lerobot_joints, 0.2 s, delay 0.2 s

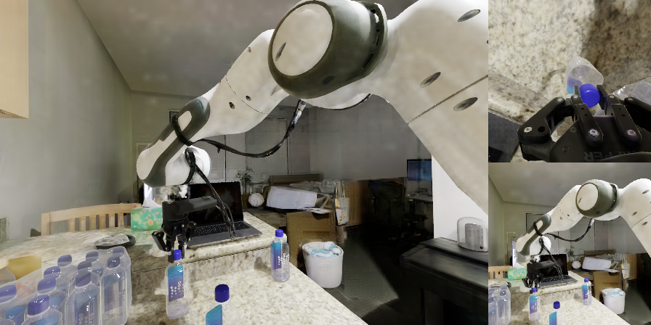R joints 12 28 -9 -94 5 122 -6, 677 53 166, 0 0 -100, -14 99 0, 31. Camera 111 324 434, 71 -70 1, -70 -71 -2
{"j1.pos": 11.8, "j2.pos": 28.2, "j3.pos": -8.7, "j4.pos": -93.8, "j5.pos": 5.1, "j6.pos": 122.3, "j7.pos": -5.5, "grip.pos": 34}

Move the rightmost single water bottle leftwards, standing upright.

{"j1.pos": 11.6, "j2.pos": 28.6, "j3.pos": -8.5, "j4.pos": -93.5, "j5.pos": 5.1, "j6.pos": 122.4, "j7.pos": -5.5, "grip.pos": 7}
